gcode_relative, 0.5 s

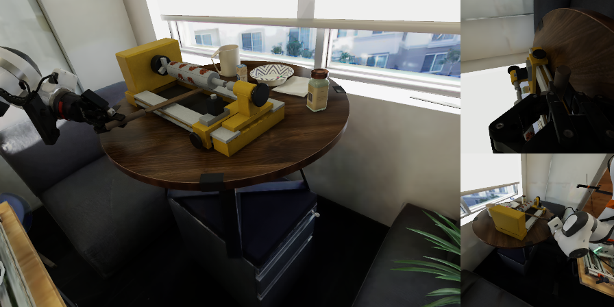R 426 43 65, 44 -87 -24, 0 27 -96, 20. Camera 218 -588 370, 54 59 -60, 67 -73 -11

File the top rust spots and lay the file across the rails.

G91 G1 X-65.0 Y11.7 Z5.7 A-0.2 B0.1 C1.4 S0.1
